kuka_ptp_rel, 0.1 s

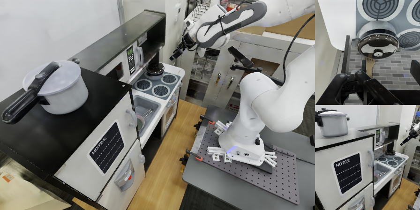R joints 35 -31 -72 -148 -11 165 -39, 480 -259 180, 60 7 -80, -11 99 0, 70. Camera 181 531 691, 30 -59 -75, -89 -46 0

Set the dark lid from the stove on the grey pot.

PTP_REL {A1 0.02, A2 -0.03, A3 0.00, A4 -0.01, A5 -0.05, A6 0.00, A7 0.04}
GRIP(70.0)
